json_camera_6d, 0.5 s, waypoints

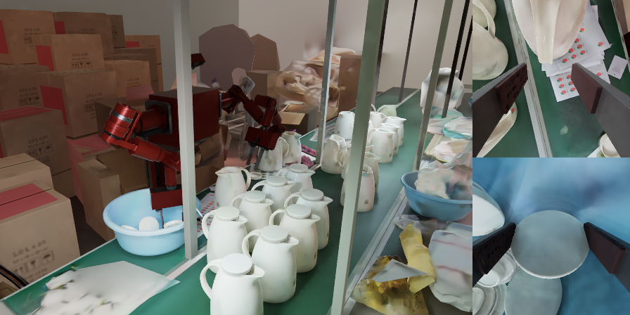R -258 270 1428, -4 91 42, 94 -11 32, 77. L 77 31 1661, -31 95 4, -66 -25 71, 51. Camera 794, 0 -94 -34
{"right": {"position": [-0.258, 0.270, 1.428], "rotation": [-0.343, -0.408, 0.846, 0.939, -0.115, 0.325], "gripper": 0.077}, "left": {"position": [0.077, 0.031, 1.661], "rotation": [-0.681, -0.195, -0.706, -0.662, -0.249, 0.707], "gripper": 0.051}}

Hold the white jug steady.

{"right": {"position": [-0.258, 0.224, 1.411], "rotation": [-0.340, -0.404, 0.849, 0.940, -0.118, 0.320], "gripper": 0.036}, "left": {"position": [0.072, 0.058, 1.660], "rotation": [-0.709, -0.212, -0.672, -0.621, -0.264, 0.738], "gripper": 0.049}}
